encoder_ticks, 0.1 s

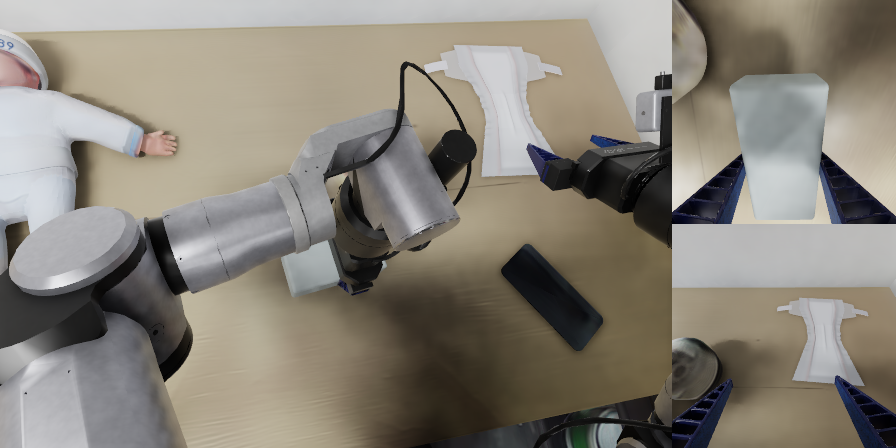R joints -10 -7 -7 -139 -15 87 -93, 437 -219 244, 81 13 -57, 16 -99 1, 103. L joints -57 34 -58 -99 56 94 95, 321 84 81, -1 0 -100, -97 -24 1, 66. Camera 152 199 709, 34 -18 -93, -7 -98 16
1930,1963,1974,463,1883,3041,988,103,1399,2437,1388,920,2689,3122,3134,66

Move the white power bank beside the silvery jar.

1930,1963,1974,463,1883,3041,988,103,1360,2376,1369,966,2690,3126,3140,26
